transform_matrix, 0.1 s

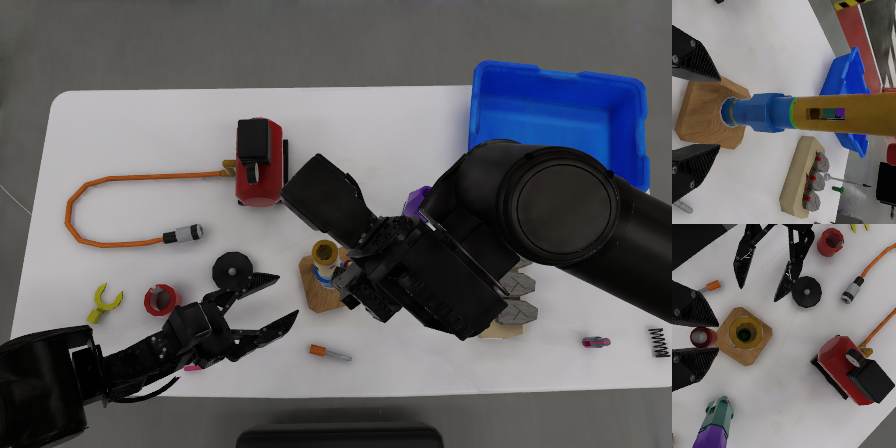R 405 -16 278, 21 22 -95, 76 -65 2, 19. L 387 89 112, 44 -75 -50, -86 -51 0, 57. Camera 302 -1 849, 27 1 -96, 0 -100 -1
right matrix: 0.614 0.761 0.209 0.405 0.730 -0.649 0.215 -0.016 0.300 0.020 -0.954 0.278; gripper: 0.019
left matrix: 0.255 -0.862 0.438 0.387 -0.432 -0.507 -0.746 0.089 0.865 0.001 -0.501 0.112; gripper: 0.057

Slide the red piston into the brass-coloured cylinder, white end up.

right matrix: 0.618 0.760 0.202 0.415 0.732 -0.650 0.206 -0.004 0.288 0.021 -0.957 0.288; gripper: 0.006
left gripper: 0.058
